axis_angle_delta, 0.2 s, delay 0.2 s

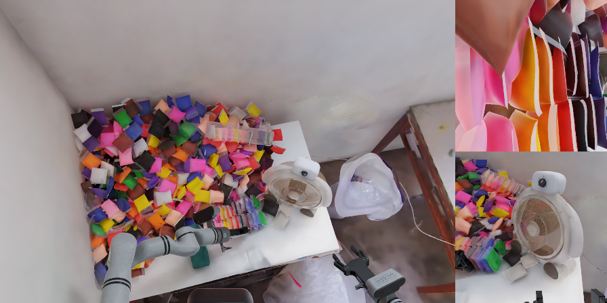R 236 -422 207, 77 30 -56, 37 -93 1, 64. L 359 -119 19, 23 -67 -71, 10 -70 70, 0. Camera 64 -21 1300, 45 -2 -89, -2 -100 1

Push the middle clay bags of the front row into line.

left position: -1.1 -0.3 0.0; rotation: 0.92 -0.39 0.05 0.1
